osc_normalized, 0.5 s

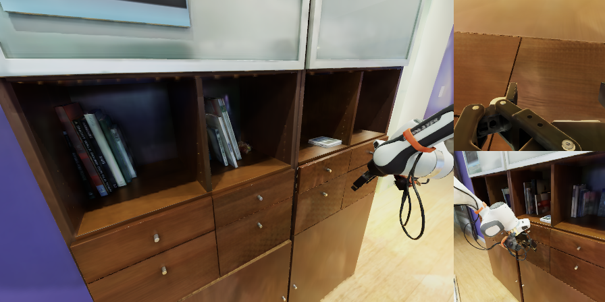R 528 -123 -135, 48 -5 -88, -15 98 -14, 87. Camera 55 626 309, 89 -29 -34, -33 -94 -6

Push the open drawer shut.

done
